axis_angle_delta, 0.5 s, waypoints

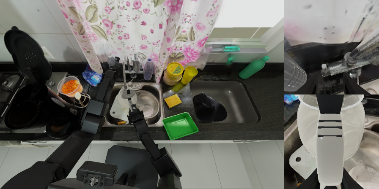R 524 1 89, 73 46 -51, 49 -87 -8, 26. L 829 134 133, 81 -14 -57, -15 -99 3, 34. Base. Camera 273 -104 832, 45 6 -89, 13 -99 0

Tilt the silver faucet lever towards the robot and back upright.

right position: 0.0 0.0 0.0; rotation: 0.62 -0.69 0.37 0.1; gripper: 0.0
left position: 1.2 -0.3 -0.7; rotation: 0.88 0.02 -0.48 0.7; gripper: 3.5
base: 0.0 0.0 0.0
